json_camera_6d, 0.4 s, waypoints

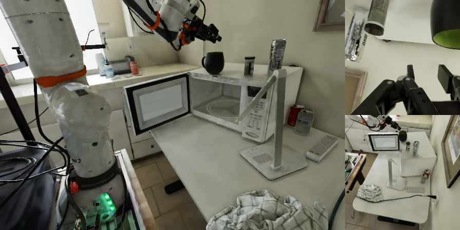R 217 -371 832, 85 29 43, -39 -17 90, 40. Camera 518, -9 -90 -42
{"arm": {"position": [0.217, -0.371, 0.832], "rotation": [-0.341, 0.940, 0.032, -0.394, -0.174, 0.902], "gripper": 0.040}}

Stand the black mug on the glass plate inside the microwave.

{"arm": {"position": [0.177, -0.365, 0.850], "rotation": [-0.227, 0.969, 0.100, -0.357, -0.178, 0.917], "gripper": 0.024}}
